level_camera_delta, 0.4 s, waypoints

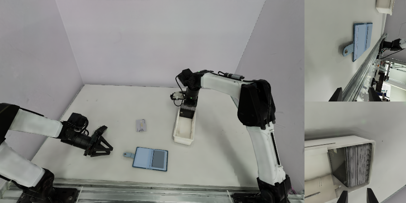R 225 561 645, 13 91 39, 24 -41 88, 22. L -185 599 366, 88 47 -7, 47 -88 -3, 33. Camera 664, 1 65 76, 100 -2 0

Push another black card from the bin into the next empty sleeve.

R497523505503500501501 L500500500500500500501
